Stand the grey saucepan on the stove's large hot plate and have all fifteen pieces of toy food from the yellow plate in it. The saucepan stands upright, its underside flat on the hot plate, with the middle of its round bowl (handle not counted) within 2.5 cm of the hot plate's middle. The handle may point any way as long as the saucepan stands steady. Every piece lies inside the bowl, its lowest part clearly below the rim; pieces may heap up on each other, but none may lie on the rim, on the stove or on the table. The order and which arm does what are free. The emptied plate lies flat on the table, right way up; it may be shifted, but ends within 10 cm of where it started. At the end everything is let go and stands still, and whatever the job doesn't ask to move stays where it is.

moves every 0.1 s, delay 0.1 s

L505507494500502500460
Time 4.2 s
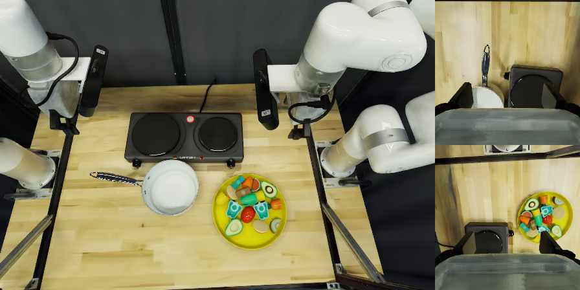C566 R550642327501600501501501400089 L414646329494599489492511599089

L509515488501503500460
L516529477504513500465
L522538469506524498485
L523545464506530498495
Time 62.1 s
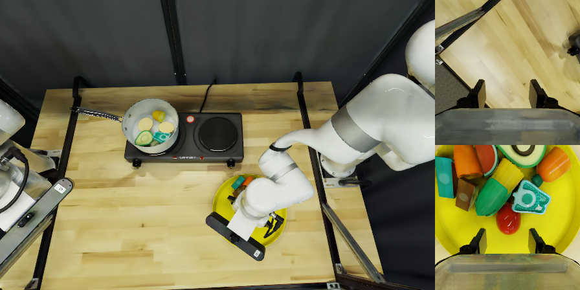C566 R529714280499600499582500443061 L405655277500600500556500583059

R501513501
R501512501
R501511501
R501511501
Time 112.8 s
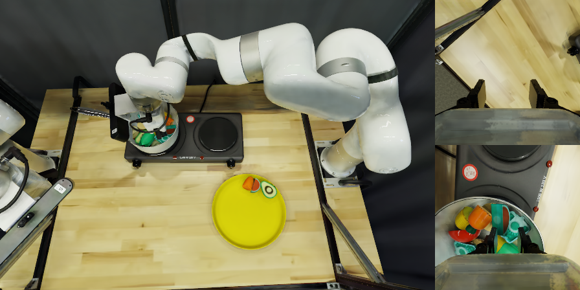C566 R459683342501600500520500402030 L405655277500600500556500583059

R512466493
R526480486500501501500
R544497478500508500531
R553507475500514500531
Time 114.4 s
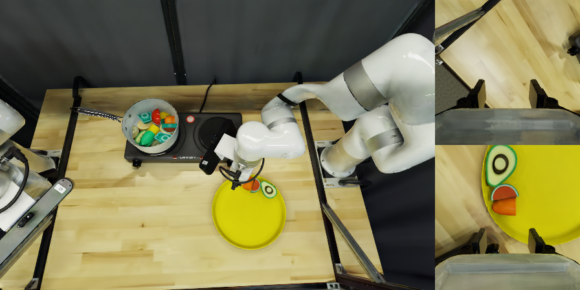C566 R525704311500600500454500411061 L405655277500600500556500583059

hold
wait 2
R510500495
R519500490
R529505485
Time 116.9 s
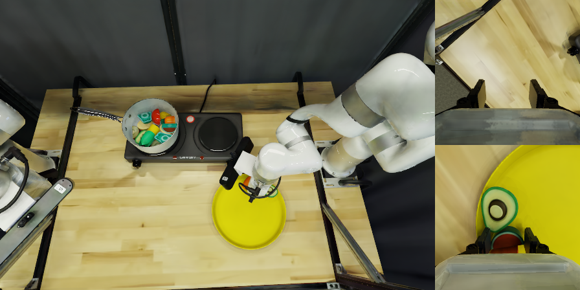C566 R539717304501600500453500412049 L405655277500600500556500583059

R497466499
R496455499
R487455501
R481459504
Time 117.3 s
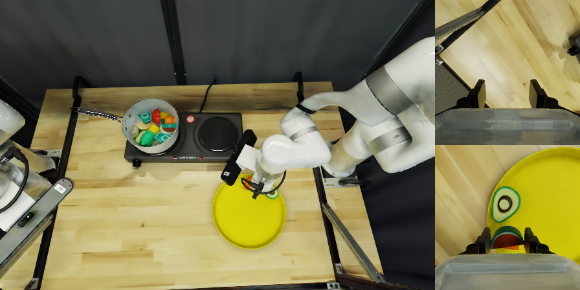C566 R540704305502600500453501412049 L405655277500600500556500583059

R464465512500496503490
R448469520500493503490
R442475524501489502490
R439478525501485503490
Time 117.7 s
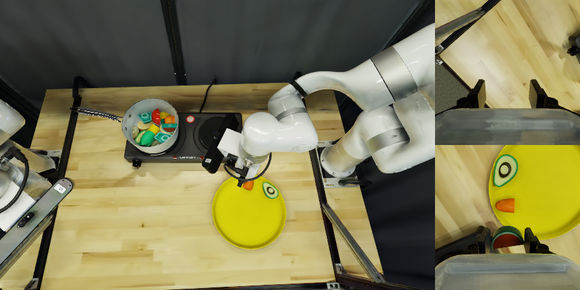C566 R523690312499600501462500408049 L405655277500600500556500583059

R440480525501485503490
R440480526501484503490
R439482526500484503490
R438483526500485504490
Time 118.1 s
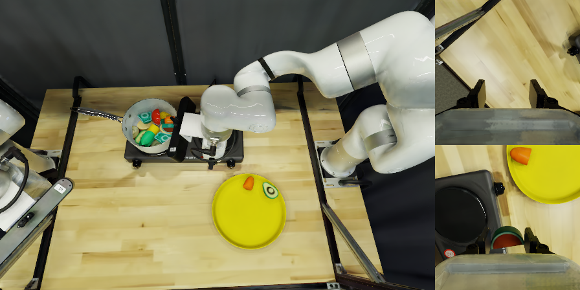C566 R498681322494600501488500401049 L405655277500600500556500583059

R438486526500484504490
R438487526500484503490
R437491527499485503490
R436494527499484503490
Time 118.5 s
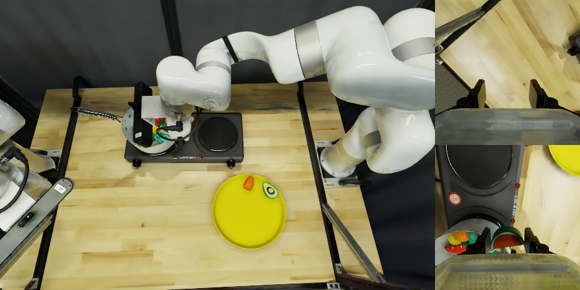C566 R472675333489599499514500401049 L405655277500600500556500583059

R437500528500489502490
R437503527499494502490
R447512523499497501490
R456520519
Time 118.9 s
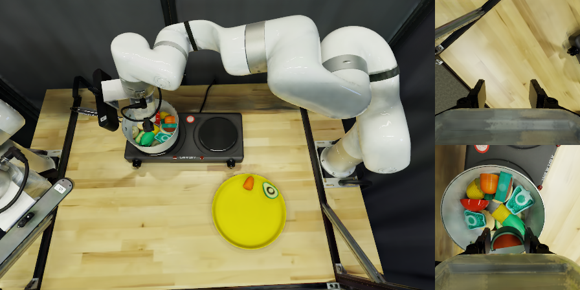C566 R447674345487599496529500404049 L405655277500600500556500583059

R473525511
R485525506
R494518502
R498513501
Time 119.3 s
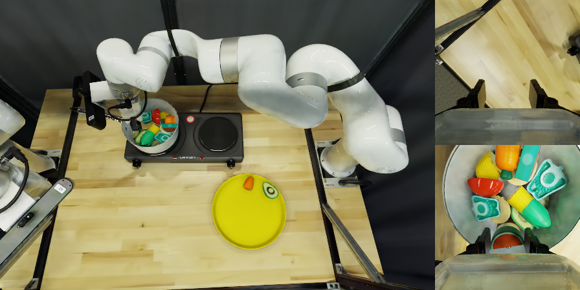C566 R437683349487599496529500404049 L405655277500600500556500583059

R499507500500500500514
R500503500500500500511
R500500500500500500509
hold
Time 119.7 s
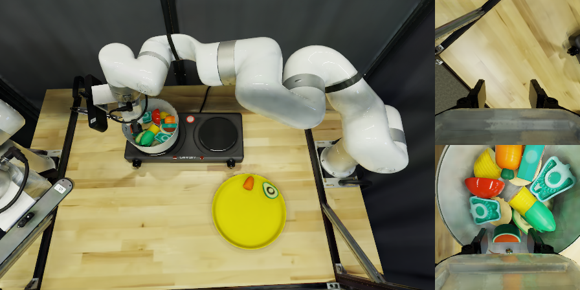C566 R437686349487599496529500404059 L405655277500600500556500583059

hold
hold
hold
R502490499
R504481498
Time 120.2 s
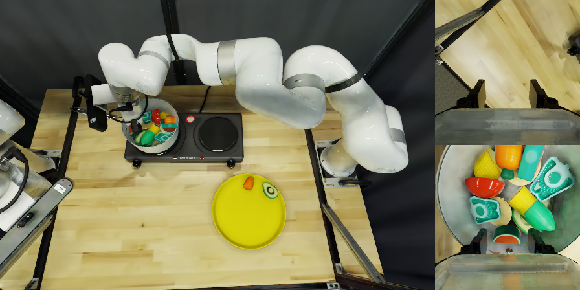C566 R437686349487599496529500404059 L405655277500600500556500583059

R516475492
R528476487
R545483480501494500492
R556492476501489499492
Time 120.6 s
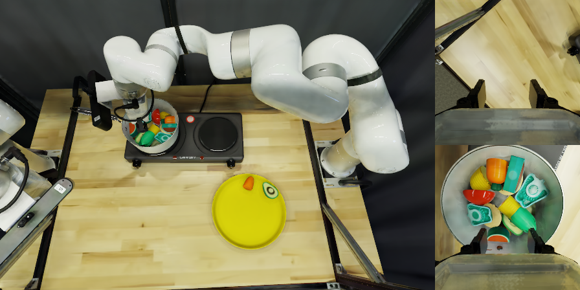C566 R446678345487599496531500405058 L405655277500600500556500583059

R562500474501480497494
R559502475501473496500
R558512475502472496500
R557519476503470497500
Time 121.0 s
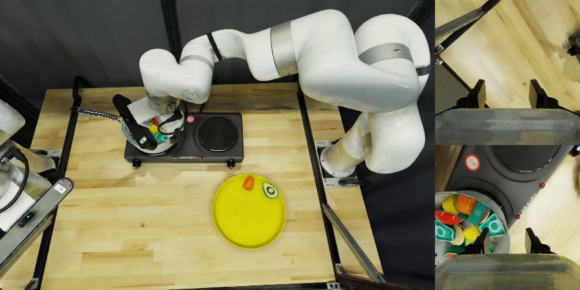C566 R470679335493600495561500421052 L405655277500600500556500583059

R557528477503470496500
R553532478503471497500
R549535481503473497500
R546535482503476498500
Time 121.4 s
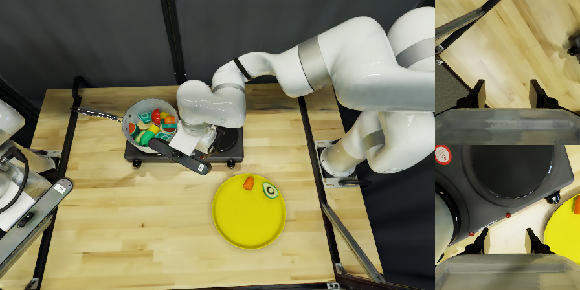C566 R492691325498600498590501457052 L405655277500600500556500583059

R534527487502486499500
R524518492501495499500
R511508496
R504502499
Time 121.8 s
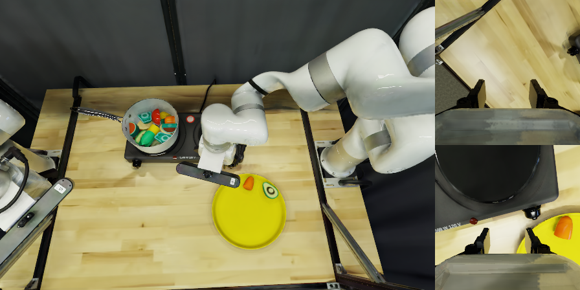C566 R505701320500600500597500475052 L405655277500600500556500583059

hold
hold
R508500495
R517500491
R534500483
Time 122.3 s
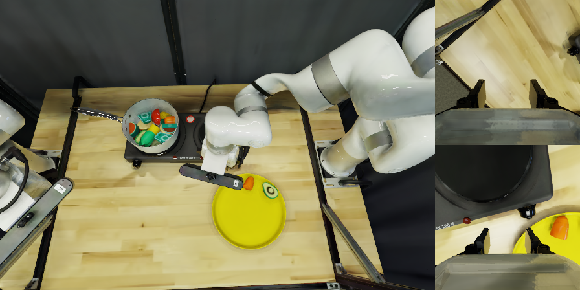C566 R507701319500600500597500474052 L405655277500600500556500583059

R546500477
R549504477
R547508478
R531517486
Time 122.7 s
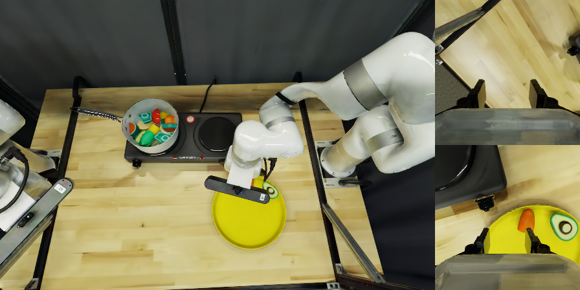C566 R525703310500600500597500474052 L405655277500600500556500583059

R514524494
R507524498
R505521500
R503516501
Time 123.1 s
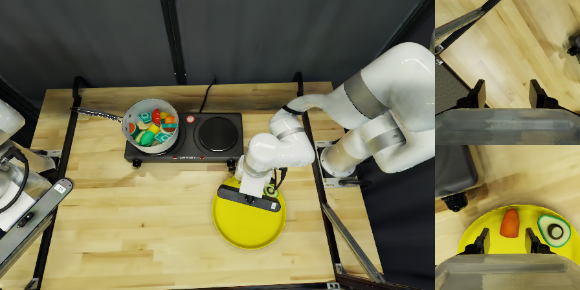C566 R531711307499600500597501475052 L405655277500600500556500583059

R503512501
R501510500
R501511500
R501511500
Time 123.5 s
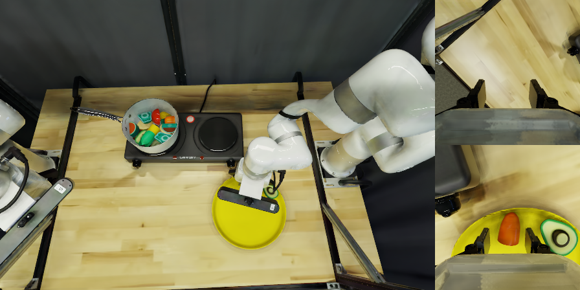C566 R531716307499600500597501475052 L405655277500600500556500583059

R501511501
R501510501
R501510500
R501507500500500499460
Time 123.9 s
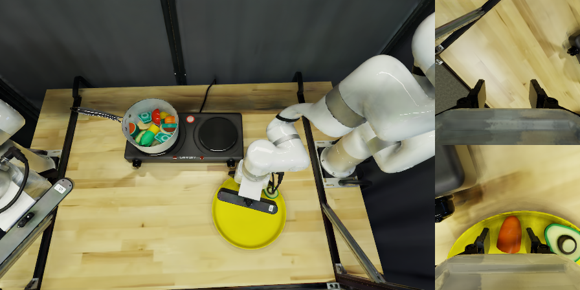C566 R531720307499600500597501475052 L405655277500600500556500583059

R502503500500500499460
R500500500500500500460
R500500500500500500468
R500500500500500500469
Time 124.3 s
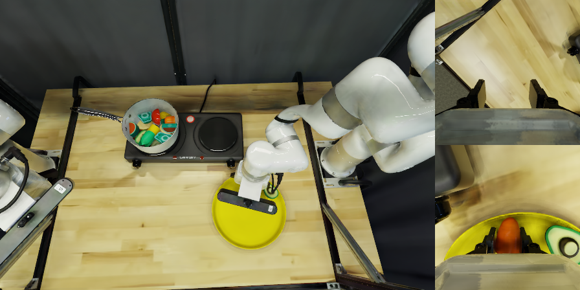C566 R531721307500600500597500475032 L405655277500600500556500583059

R500500500500500500469
R500492500
R500483500
R498468499
R497458499
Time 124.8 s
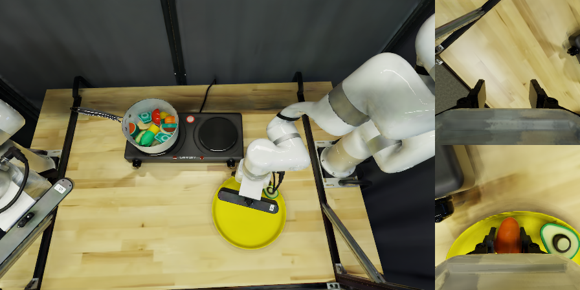C566 R532716308501600501597499475032 L405655277500600500556500583059

R490457501
R487461504
R472465514501500501490
R458467523502499501490
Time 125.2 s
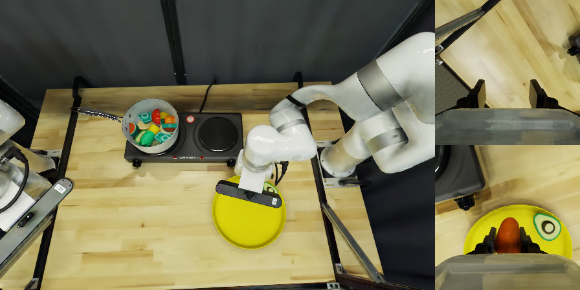C566 R529700310501600501597499475032 L405655277500600500556500583059

R450472529503497500490
R448476532505495500490
R446478532506495500490
R446479531506494499490
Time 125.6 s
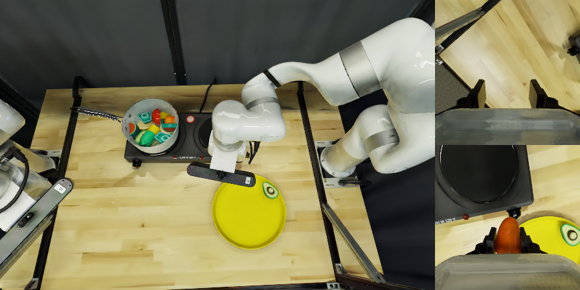C566 R509689322501600507598500481032 L405655277500600500556500583059

R446481532506494499490
R446483533505495500490
R445486533505495500490
R445488533506495500490
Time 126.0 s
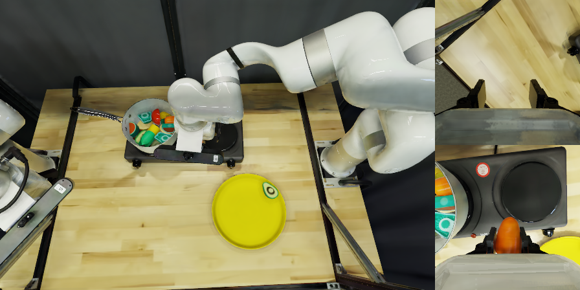C566 R487680336502599516600500491032 L405655277500600500556500583059

R444492534506495500490
R444495534506494500490
R446502533504496500490
R448507531
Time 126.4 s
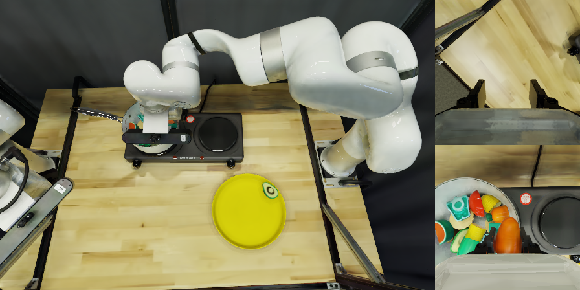C566 R464676351500597525600500500032 L405655277500600500556500583059

R459518525
R469526518
R484527510
R492524504
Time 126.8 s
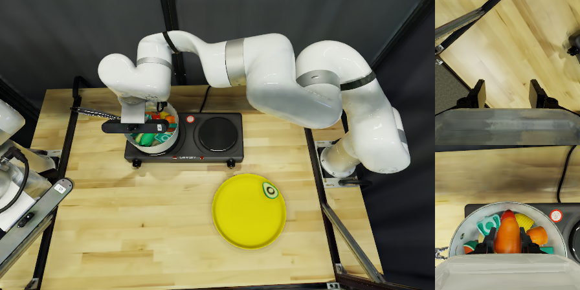C566 R448683360500597526600500500032 L405655277500600500556500583059

R497517501
R500513501
R501507501501500500514
R501503501501500499512
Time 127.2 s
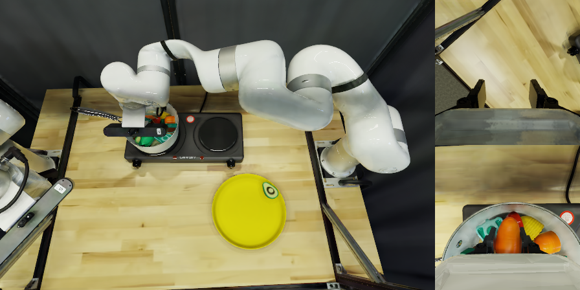C566 R447690361500597526600500500032 L405655277500600500556500583059

R500501499500500500509
R499500499
hold
hold
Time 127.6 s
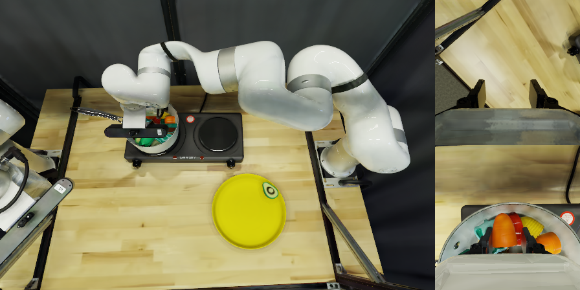C566 R447691361500596526600500500042 L405655277500600500556500583059

hold
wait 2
R500490500
R500479500
R498459500
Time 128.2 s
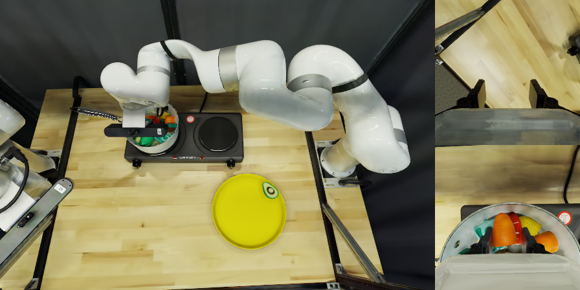C566 R448688361501597526600499500042 L405655277500600500556500583059

R498445500
R497446500500501502500
R498456499499502502500
R513476490498505501537
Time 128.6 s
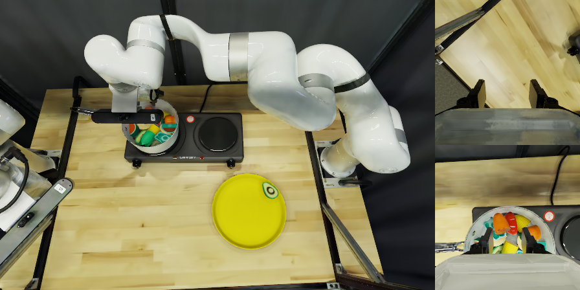C566 R448666360501597525600499498042 L405655277500600500556500583059

R526491481498508501537
R546497471496512500526
R556498466495516500508
R560503465495517500500
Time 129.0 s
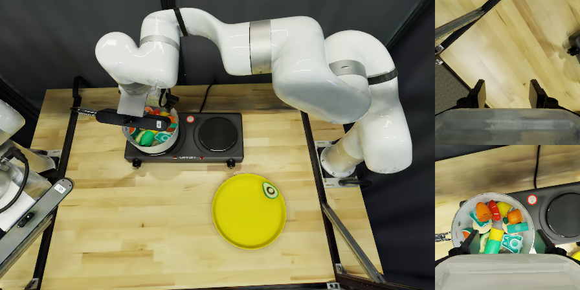C566 R461665351503598520598501481078 L405655277500600500556500583059

R558510465495517501500
R558520467496517501500
R556527467496517502500
R555534468495516501500
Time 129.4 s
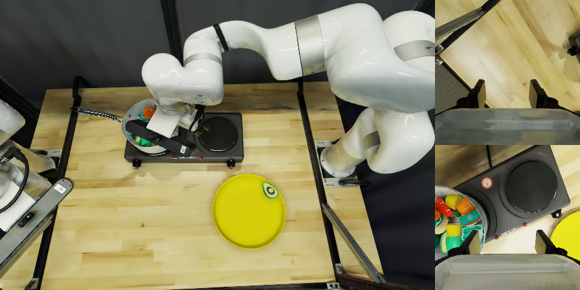C566 R484671336505599512589501455079 L405655277500600500556500583059

R553537470495517502500
R551540472496517502500
R551542472496517502500
R548542473497514502500
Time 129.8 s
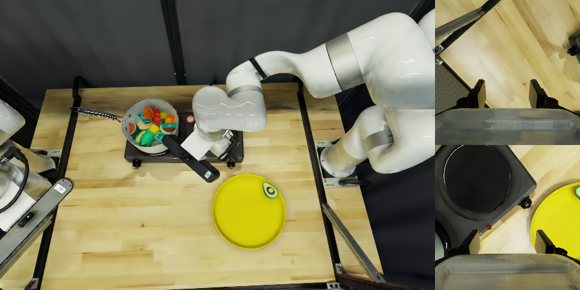C566 R505687323502600503573501432079 L405655277500600500556500583059

R547540475498511501500
R536529481499506500500
R525520488500501499500
R511510494
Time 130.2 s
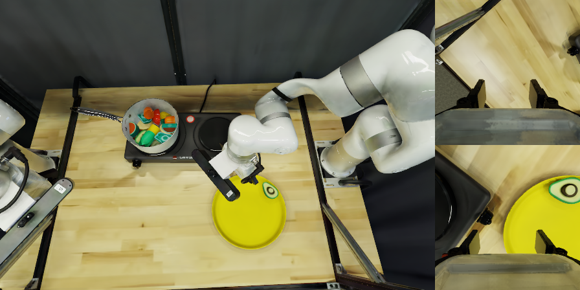C566 R521701313500600500563500422079 L405655277500600500556500583059

R504503499
hold
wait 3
R508501496
R516502492
